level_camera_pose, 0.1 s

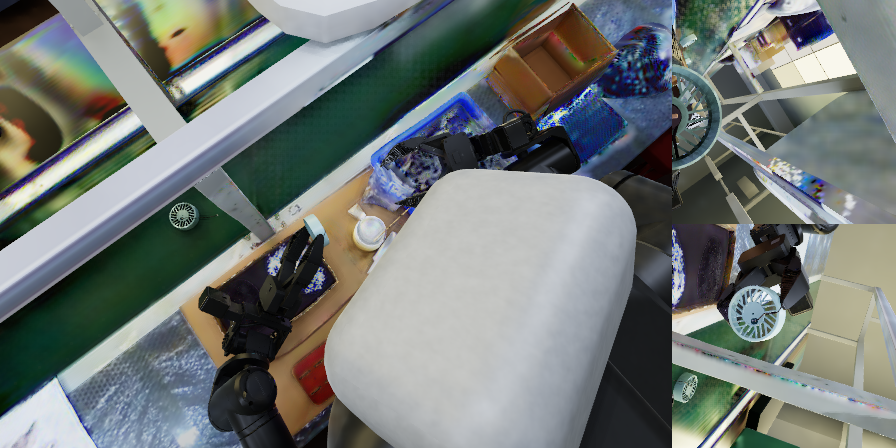R 101 655 222, -92 9 -37, -38 -28 88, 72. L -39 651 129, 47 -27 84, 35 -82 -45, 64. Camera 852, 0 98 22, 100 0 0
R525664305408509463462472588072 L490663282547473584535418455064

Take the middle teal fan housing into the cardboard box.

R513663297411499454457462582071 L492662284548472583533418453054
